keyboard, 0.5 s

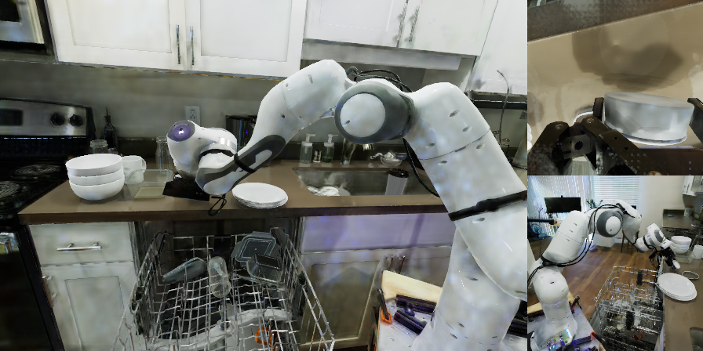R -212 384 849, -5 76 64, -99 -10 4, 73. Camera 419, 2 34 94, 100 -6 0

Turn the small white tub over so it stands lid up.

> a21 f3 w2 i20 q5 l2 x40
